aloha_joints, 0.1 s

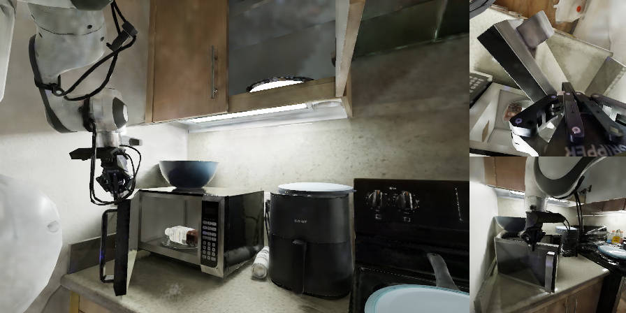R joints 15 3 26 -115 -8 125 31, 474 371 262, 17 1 -99, -25 97 -3, 0. Camera -30 -286 359, 90 43 7, 43 -90 1
[0.257, 0.048, 0.447, -2.001, -0.147, 2.186, 0.545, 0.00]

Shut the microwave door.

[0.201, 0.075, 0.386, -1.975, -0.132, 2.207, 0.543, 0.00]
